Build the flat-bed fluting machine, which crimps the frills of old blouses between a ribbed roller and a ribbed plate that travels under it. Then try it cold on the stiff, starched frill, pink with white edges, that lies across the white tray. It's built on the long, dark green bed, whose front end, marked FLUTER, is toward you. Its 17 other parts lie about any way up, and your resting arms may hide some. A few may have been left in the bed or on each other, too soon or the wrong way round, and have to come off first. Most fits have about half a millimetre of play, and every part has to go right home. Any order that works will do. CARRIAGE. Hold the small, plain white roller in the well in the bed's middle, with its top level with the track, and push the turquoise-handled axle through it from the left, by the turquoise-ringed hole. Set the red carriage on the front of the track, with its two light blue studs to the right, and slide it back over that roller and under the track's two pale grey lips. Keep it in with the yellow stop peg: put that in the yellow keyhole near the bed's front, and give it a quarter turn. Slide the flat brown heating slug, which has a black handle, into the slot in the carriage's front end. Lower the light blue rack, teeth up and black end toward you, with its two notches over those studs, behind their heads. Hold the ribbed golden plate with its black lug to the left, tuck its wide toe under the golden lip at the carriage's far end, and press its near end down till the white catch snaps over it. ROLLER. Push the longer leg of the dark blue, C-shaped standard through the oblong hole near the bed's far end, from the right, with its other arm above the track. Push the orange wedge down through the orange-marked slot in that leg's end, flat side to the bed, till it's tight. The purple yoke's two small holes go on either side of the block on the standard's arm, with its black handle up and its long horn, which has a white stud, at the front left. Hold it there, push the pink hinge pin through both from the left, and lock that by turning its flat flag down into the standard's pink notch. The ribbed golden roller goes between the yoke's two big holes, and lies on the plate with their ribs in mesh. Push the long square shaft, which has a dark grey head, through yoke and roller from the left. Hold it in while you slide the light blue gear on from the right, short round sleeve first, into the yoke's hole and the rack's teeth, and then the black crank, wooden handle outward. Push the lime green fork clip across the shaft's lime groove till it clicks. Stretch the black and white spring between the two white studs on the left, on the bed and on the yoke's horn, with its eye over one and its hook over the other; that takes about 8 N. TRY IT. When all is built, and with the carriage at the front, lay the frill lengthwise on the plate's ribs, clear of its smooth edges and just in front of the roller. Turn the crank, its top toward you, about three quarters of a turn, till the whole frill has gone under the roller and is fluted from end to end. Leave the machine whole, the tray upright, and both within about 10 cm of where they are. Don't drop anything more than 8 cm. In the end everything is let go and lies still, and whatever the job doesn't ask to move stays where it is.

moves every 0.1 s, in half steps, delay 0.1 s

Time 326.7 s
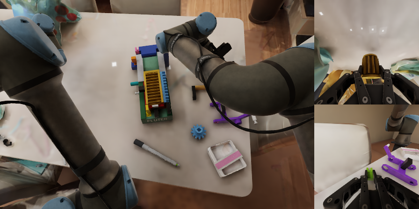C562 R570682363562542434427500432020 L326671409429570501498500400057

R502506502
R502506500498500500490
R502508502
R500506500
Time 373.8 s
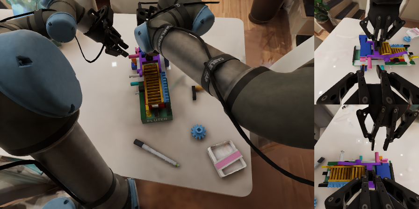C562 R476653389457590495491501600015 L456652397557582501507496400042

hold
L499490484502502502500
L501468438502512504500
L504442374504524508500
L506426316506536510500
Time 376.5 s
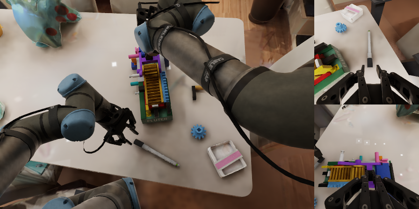C562 R476653389457590495491501600015 L461679310540588476449500414042

hold
L504512496502500498500
L510522494504500498500
L510524494506500498500
L510522494
L510524492
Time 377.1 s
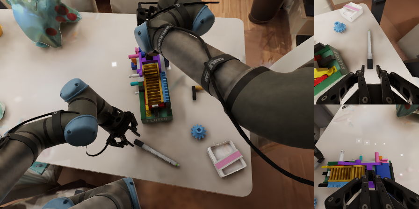C562 R476653389457590495491501600015 L462682309541589478449502414042

L510518494
L510518494
L508516496
L508520496
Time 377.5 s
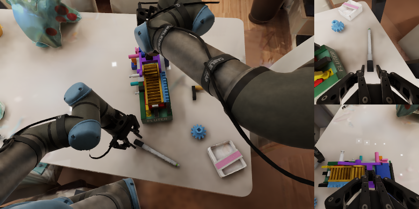C562 R476653389457590495491501600015 L464685308541589478449502414042

L506510498
L504504500
L502500500500500498460
L500500500500500500460
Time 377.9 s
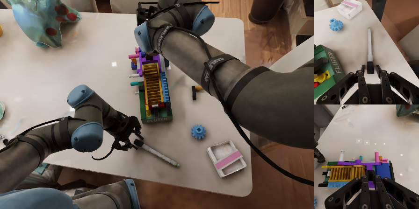C562 R476653389457590495491501600015 L465687308541589478449502414041

L500500500500500500460
L500500498500500500474
L498500500500500500478
L500500500500500500478
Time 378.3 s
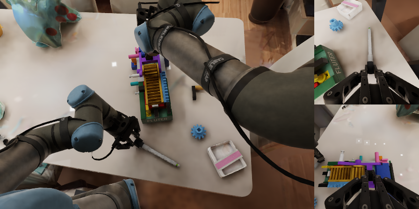C562 R476653389457590495491501600015 L465687307541589478449503414022

L500500500500500500478
hold
hold
hold
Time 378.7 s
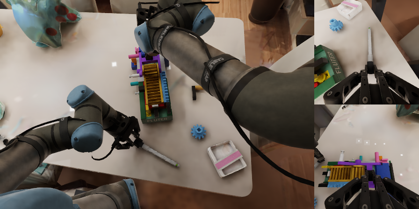C562 R476653389457590495491501600015 L465687307541589478449503414022

hold
L500488500
L500476500
L500466502
L500466502
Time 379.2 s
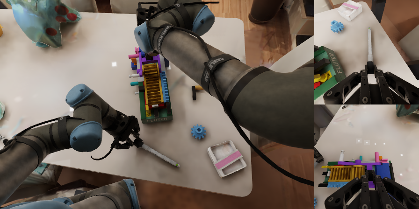C562 R476653389457590495491501600015 L465685307541588478449503414022

L500466502
L500468502
L500480502
L500492502
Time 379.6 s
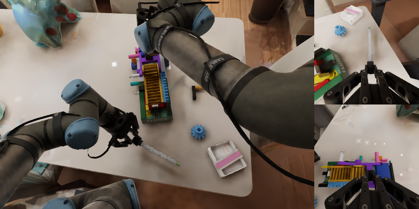C562 R476653389457590495491501600015 L465679307541588478449503414022

hold
hold
L495492512500498500490
L482474543500490500490
L460448586498480500490
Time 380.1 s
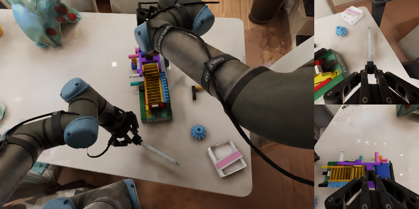C562 R476653389457590495491501600015 L464678309541589479449503414022

L434422629498470500490
L411402654498464498490
L390386669498460498490
L372378670498456498490
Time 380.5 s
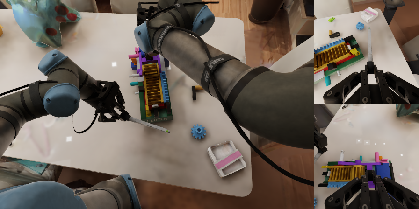C562 R476653389457590495491501600015 L455666328544588484463502407022

L361374664498456498490
L355380644498456498490
L360388624498460498490
L376406597498466498490
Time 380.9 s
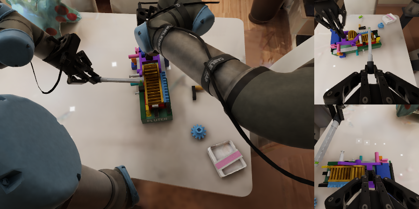C562 R476653389457590495491501600015 L428642360548587498493501400022

L401426570498474498490
L436454539498482498490
L471480517500492498490
L492496504
